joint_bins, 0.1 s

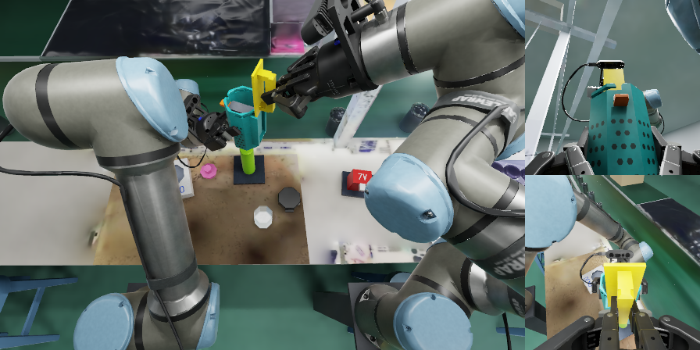R joints -46 -68 -118 -40 108 -18, 378 -6 419, 27 70 -66, 93 -36 1, 15. L joints -84 -134 -94 -194 52 231, 400 50 327, -30 -63 71, -91 40 -3, 69. Camera 72 7 749, 41 1 -91, 0 -100 -1

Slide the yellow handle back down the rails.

128 128 126 130 128 128 0 128 128 128 128 128 128 84
